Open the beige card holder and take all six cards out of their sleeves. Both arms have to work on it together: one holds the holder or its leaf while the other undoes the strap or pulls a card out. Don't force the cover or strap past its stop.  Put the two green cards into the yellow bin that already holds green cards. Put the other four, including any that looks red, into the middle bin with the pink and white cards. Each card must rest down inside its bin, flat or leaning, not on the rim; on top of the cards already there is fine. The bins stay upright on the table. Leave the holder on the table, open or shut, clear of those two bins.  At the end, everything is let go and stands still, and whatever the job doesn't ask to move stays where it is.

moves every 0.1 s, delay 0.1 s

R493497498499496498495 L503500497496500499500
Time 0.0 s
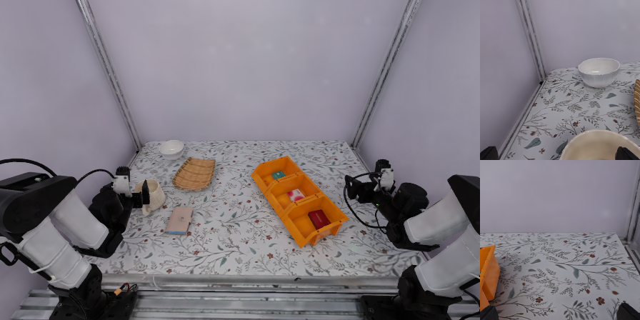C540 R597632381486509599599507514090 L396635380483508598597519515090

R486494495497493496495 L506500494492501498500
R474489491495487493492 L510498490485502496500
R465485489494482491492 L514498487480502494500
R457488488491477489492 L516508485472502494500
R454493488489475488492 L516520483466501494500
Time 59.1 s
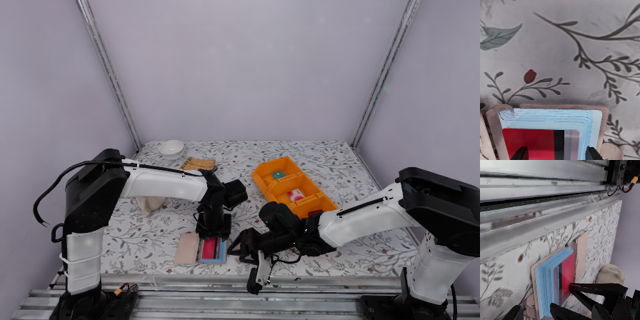C540 R488653320420560502440420501052 L472663339497600500600503497040

L499505499499500501489
L498505499499500501489
L497505499499500501489
L497505499499500502489
L496506499499500502489
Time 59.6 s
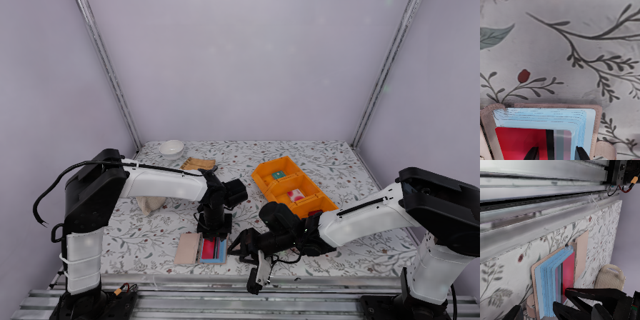C540 R488653320420560502440420501052 L473662339500600499600500497023

L494506499499500503489
L493506499500500504490
L492506499500500504492
L492505499500500504493
L492506498499500504495
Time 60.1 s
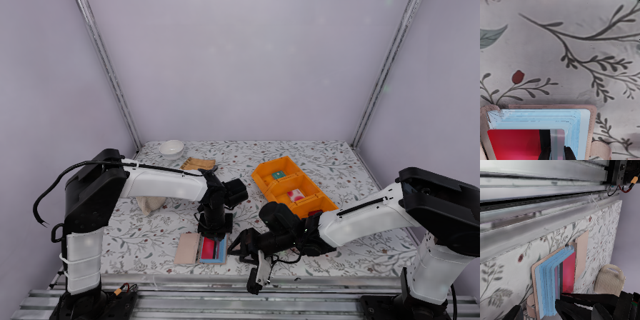C540 R488653320420560502440420501052 L474663339501600500600499497004

L492505498499500504500
L493505498499500504500
L493505498499500504500
L493505498499500504500
L493505498499500504500
L493505498499500504500
L493505498499500504500
L493505498499500504500
L493505498499500504500
L493505498499500504500
L493505498499500504500
L493505498499500504500
L493505498499500504500
L493505498499500504500
L493505498499500504500
L493505498499500504500
L493505498499500504500
L493499498499500504500
L493493498499500504500
L493489498499500504500
L493487498499500504500
R499500500 L495484499
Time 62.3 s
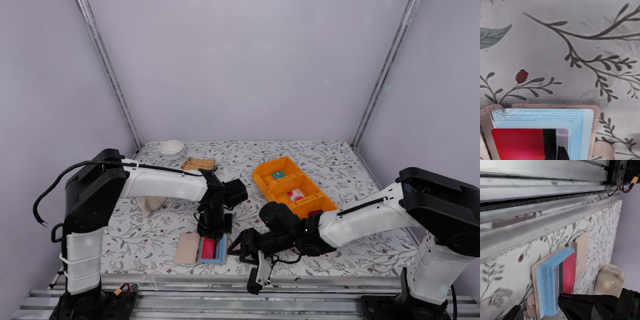C540 R488653320420560502440420501052 L472662338498600499600502497000

R498500499 L499482501
R497500499 L503479503
R496500499500501500500 L507476505502500498500
R495500499 L509475507503499497500
R495500499 L510477507503499496540
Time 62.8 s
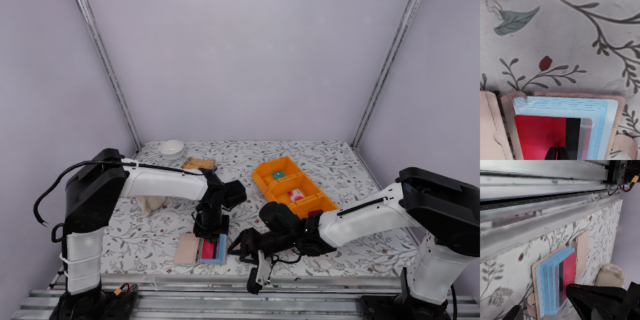C540 R488653321420560503440420501052 L470661337493600496600507497000

R496500499 L509480506503499496540
R496500499 L509482506503499496540
R496500499 L510483506503500495521
R496500499 L510483507504499495516
R496499499 L511483507504499495506
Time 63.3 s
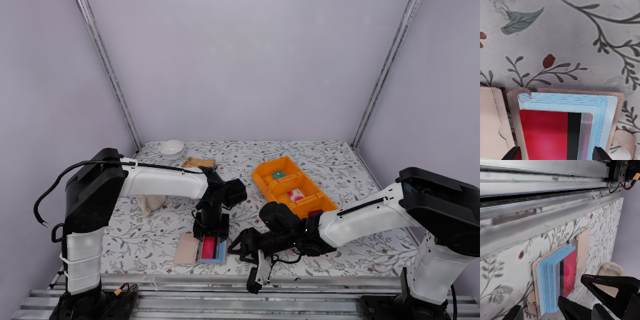C540 R488653321420560503440420501052 L469660337492600496600508497059

R496499499 L510484506503499495500
R496499499 L507486504503500496500
R496500500 L503490502502500497500
R498501500 L501492500
R499503500 L501494500
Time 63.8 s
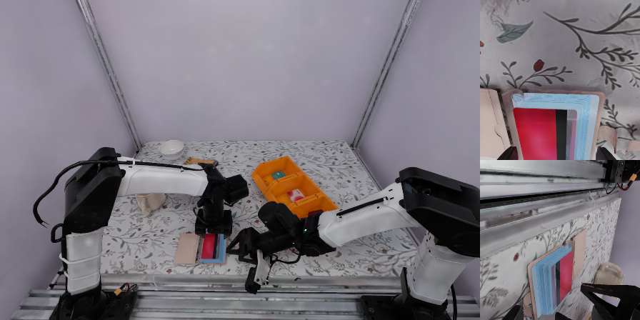C540 R487653321420559503441420502052 L472657339495600499600505497059

R500502500 L500497500
hold
L499502499
L499502499
L499502499
L499502499
L499502499
L499502499
L499502499
L499502499
hold
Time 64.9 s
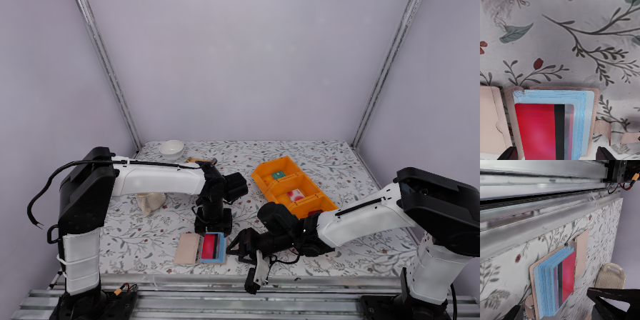C540 R487653321420560503440420502052 L472656339496600499600504497059

hold
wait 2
L500507501500499499500
L499513501
L499516502500499497500
L501512503500499497500
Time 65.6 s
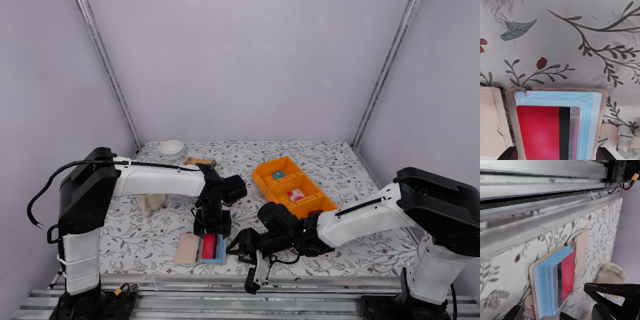C540 R487653321420560503440420502052 L470659338495600499600505497059

L504510505500499496500
L506508505500499496500
L505509504500500497500
L503511502
L503512502
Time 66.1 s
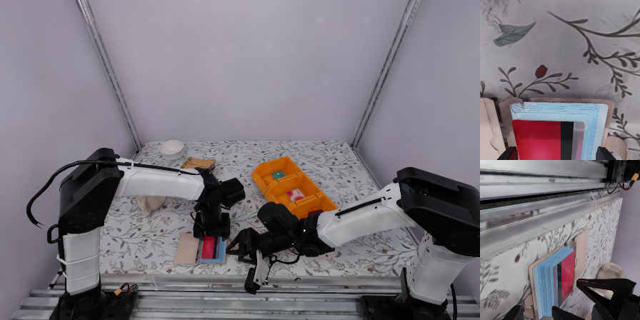C540 R487653321420560503440420502052 L470661339498600500600502498059

L502512501
L503510501
L502509501
L502508501498500499494
L501508501498500500494
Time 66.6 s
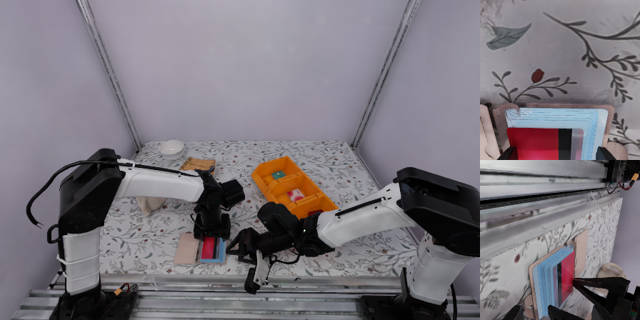C540 R487653321420560503440420502052 L471663339499600501600501498058

L501507500498500500489
L501507500498500500489
L501507500498500500489
L501506500498500500489
L500505499498500500489
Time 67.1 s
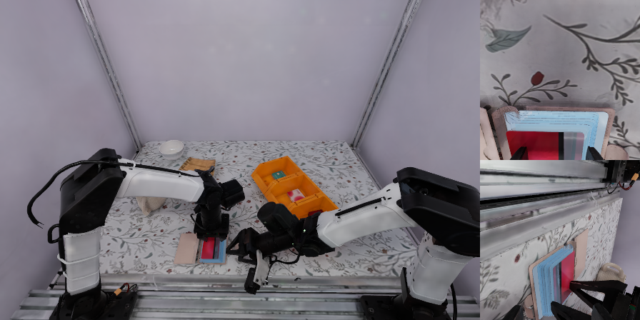C540 R487653321420560503440420502052 L471663339499600500600501498043

L500505499499500501494
L500505499499500501494
L500505499499500501494
L500505499499500501504
L500505499
L500505500
L500505499
L500505499
L500505499
L500505500
L500505499
L500505499
L500505499
L500505499
L500505499
L499498500499500493507
L498491500499500485500
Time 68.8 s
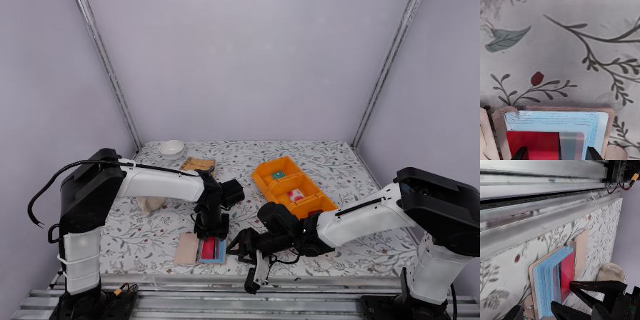C540 R487653321420560503440420502052 L471663339499600500600501498042

L498488500499500478500
L499486500499501473500
R493497504500500498500 L501484500500501472500
R485494508500500495500 L501483499501502472500
R475489514500500491500 L501482499501502472500
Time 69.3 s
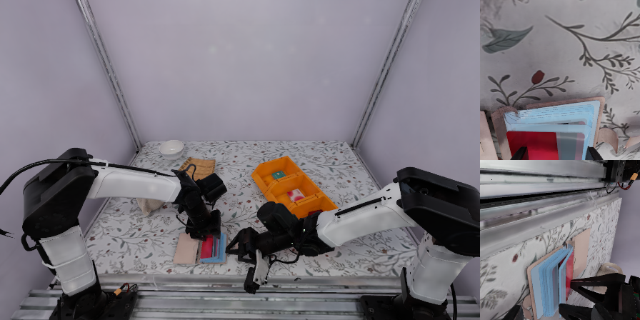C540 R484651322419559503441419502052 L469661339529596498596471501043

R473493515499499487500 L501482499501502473500
R485503510498499486500 L504484499501502479500
R493511506497499484500 L506484499502503477500
R499516504497500483500 L509481499503504474500
R501515502497500485500 L512478499504504476500
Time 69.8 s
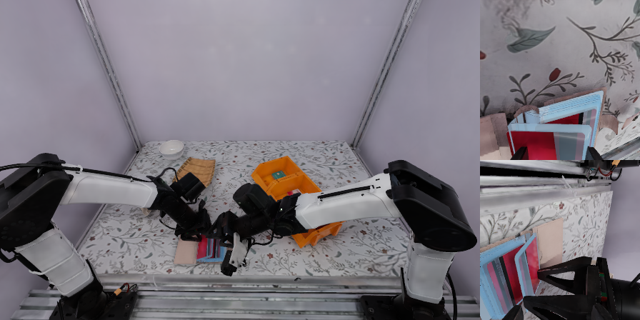C540 R472644328423564504436423501052 L464662339548588497588453505043

R504513500498500489500 L513474500504504473500
R510515496498499491500 L513472501505505471500
R511515496498499492500 L512474502505504474500
R508512497499499494500 L513475502506505480500
R503514497499499495500 L514476502506505487500
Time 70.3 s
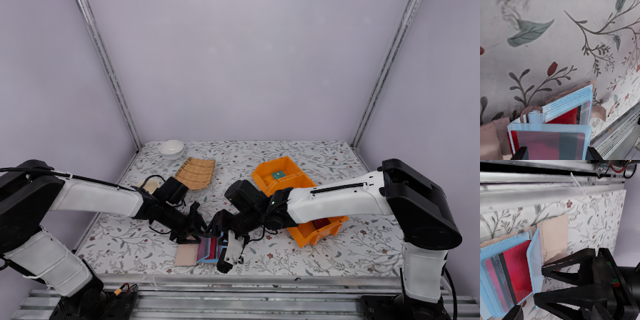C540 R472646329428569503431428502052 L464660339565576496576435507043

R498515498499499496500 L514477502506505490500
R497511499 L512479502506504491500
R495509499 L511480502506504492500
R495505500 L510481502505503493500
R493504500 L507487502504502495500
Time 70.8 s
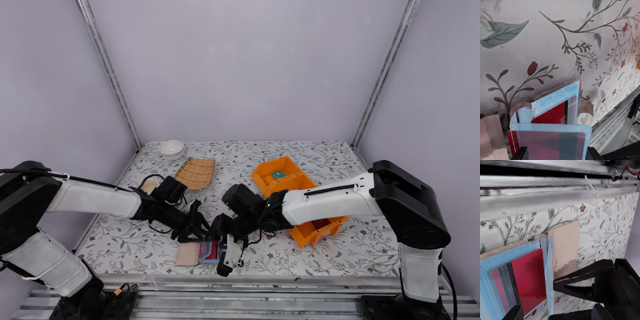C540 R471650328430572502428430502052 L466656339571571497571429502043

R493506500 L503494501502501498500
R493506500 L501499501
R492506501
R493503501
R494499501
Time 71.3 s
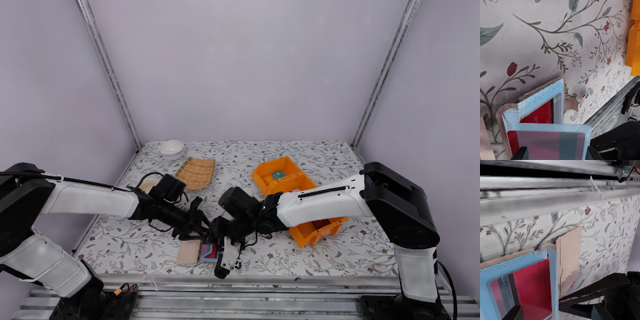C540 R469653328432573501427432502052 L467655339572569497569428501043

R495497501501501503500
R495495501501501503500
R495496501501501503500
R496496501
R497497501
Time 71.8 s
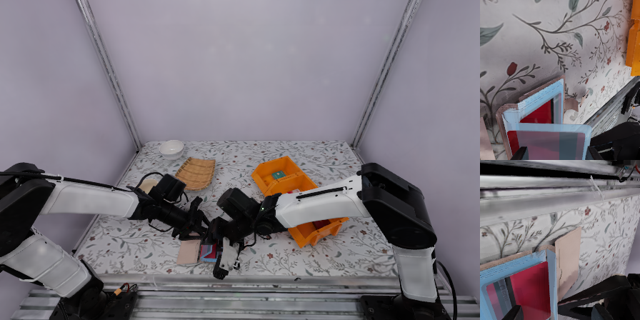C540 R469653328431572502428431501052 L467655339572569497569428501043

R499498501
hold
hold
hold
R502501500
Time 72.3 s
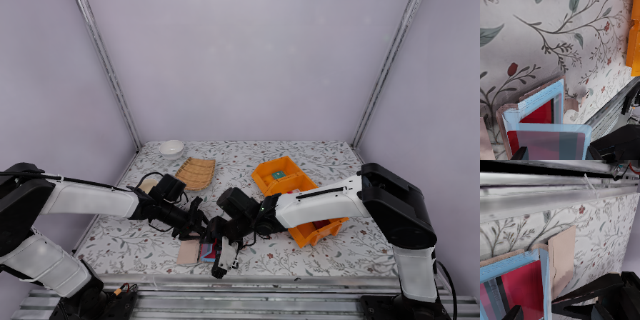C540 R468652328430571503429430501052 L467655339572569497569428501043

R502501500
R502502499
R502501500
R502501500
R502501500
R502501499
R502501499
R502501500
R502504500 L500500500500500500504
R503506500
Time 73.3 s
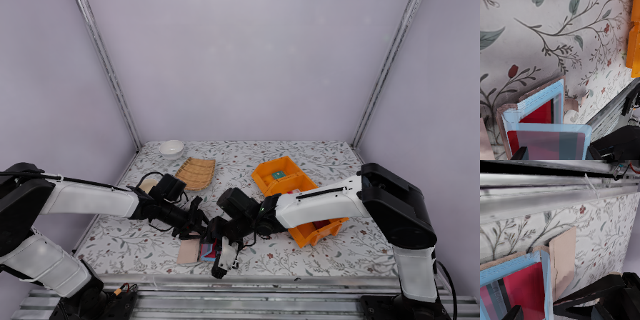C540 R468653328430571502429430502052 L467655340572569498569428500043

R502506500500499500494
R501503501500500500494
R499500501500500501489
R498499501501499501489
R498500501501499501489
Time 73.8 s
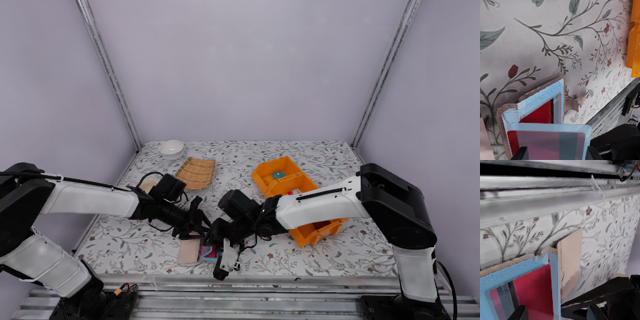C540 R469654328431572502428431502039 L467655340572569498569428500043

R499500501500500501489
R499500501500500501489
R499500501500499500489
R500501500500499500489
R500501499500499500489
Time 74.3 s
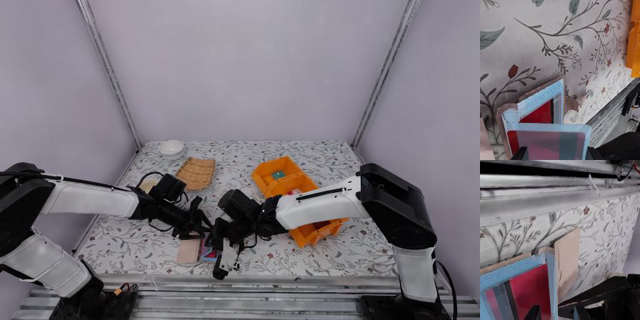C540 R469654328430571502429430502021 L467655340572569498569428500043

R500501499500499500489
R500501499500499500491
R500501499500499500493
R500501499500499500495
hold
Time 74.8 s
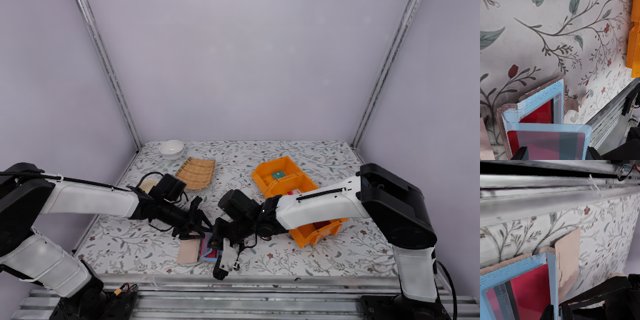C540 R469654328430571502429430502004 L467655340572569498569428500043

hold
hold
hold
R499500499499500500504 L500500500500500500514
L500500500500500500514
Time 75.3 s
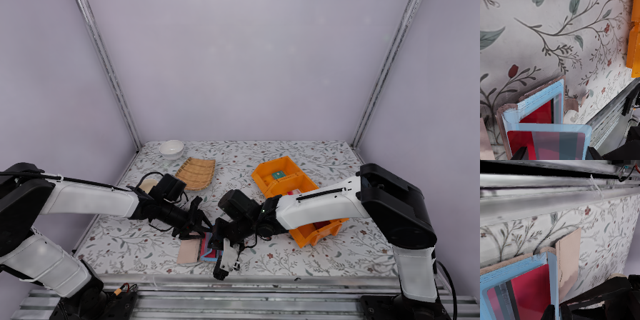C540 R469654328430571502429430501003 L467655340572569498569428500044

L500500500500500500511
hold
R499498500
R499498500
R499498501 L492495499
R499498501 L484489498
R499498501500501507500 L478487497499501493500
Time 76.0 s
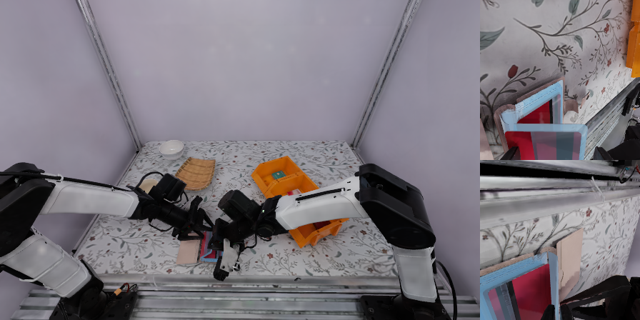C540 R469654328430572502428430501003 L466654339572570498570428500055

R499498500501501514500 L476486495499501486500
R500498499501502520500 L475492489497503479494
R499493500501502524500 L476498482496506476494
R498486501501502527500 L481495483498507473489
R497483501500502527500 L486489486500507472489
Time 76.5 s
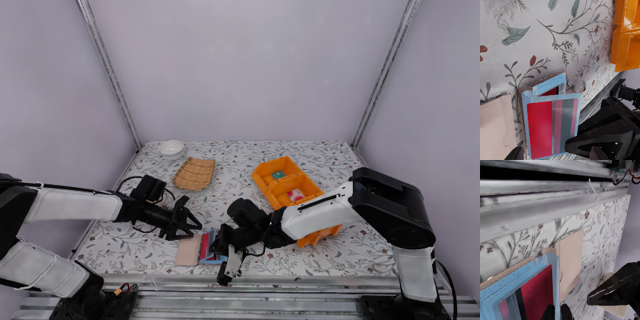C540 R470658327419559503441419501003 L456652339583555498556417504048

R495482501501501522500 L493489488501507477489
R493480503502501524500 L497493488501507480489
R493481504502502525500 L500497488500506483489
R496483504502502524500 L501502488499505487489
R497485505502503521500 L503503490499504491489
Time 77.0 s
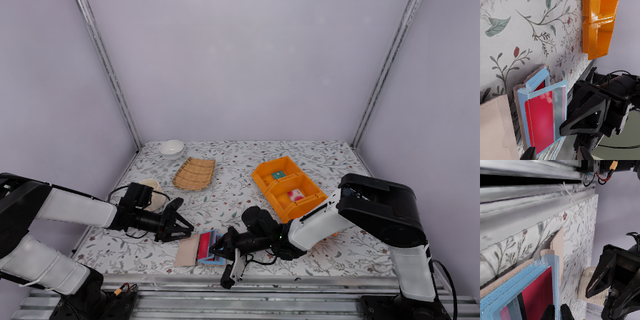C540 R469658326408540503460408502003 L454651337593537495537407500027

R497482504503502519500 L505503493499502494492
R497480504503502518500 L506504493498502496500
R498481504503502517500 L506507492496501497500
R500483504502503520500 L504506491495501497500
R501484504502503523500 L501505492495501498500
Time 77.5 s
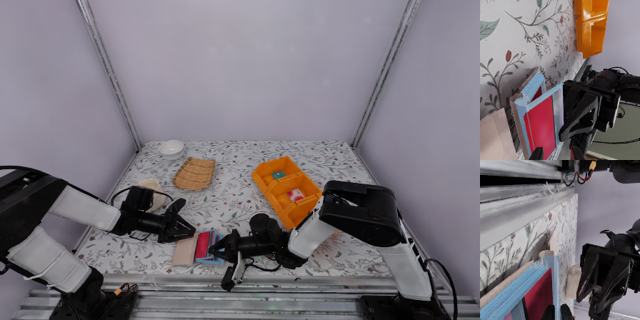C540 R468657326403525504475403502003 L457652338594533495533406497020

R502484504502503520500 L499503492496500499500
R502482504503503515500 L499503492496501499500
R502478504502503511500 L499503492496501499500
R501481504502503508500 L499503492495501499500
R502486504502503506500 L499503492495501499500
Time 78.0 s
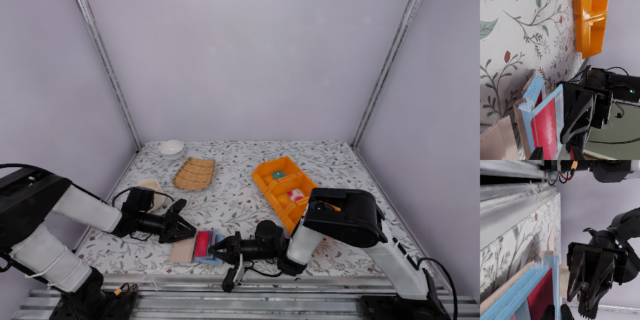C540 R468656326401512505488401502003 L457652338594533495533406497020

R502489504502503505500 L499503493496501499500
R502491504502502504500 L499501495
R501493504501502503500 L500500498
R501496503
R501498503
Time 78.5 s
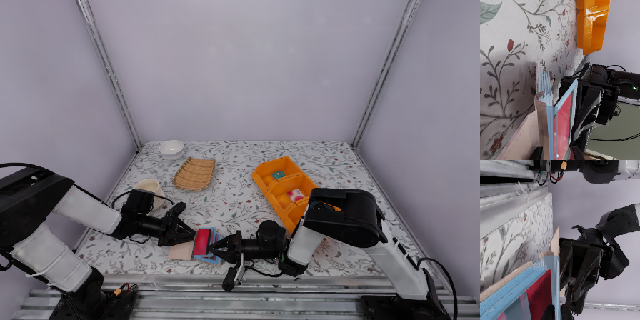C540 R469653326400508505492400500003 L457652336595532493532405500020

R500499503
R500499503
R500499502
hold
hold
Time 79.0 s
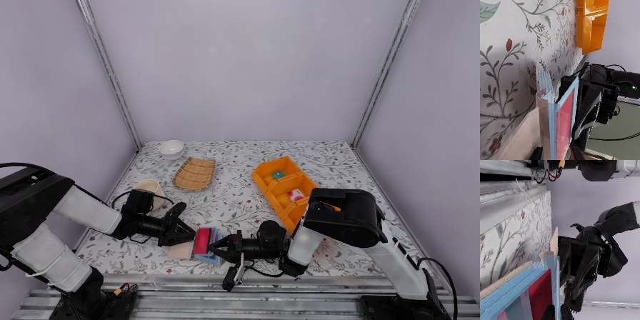C540 R469653326400508506492400500003 L457652336595532493532405500020

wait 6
L504500500
L508500500
L510501500
L510503501
L509504503501497501500
L509505503501497501500
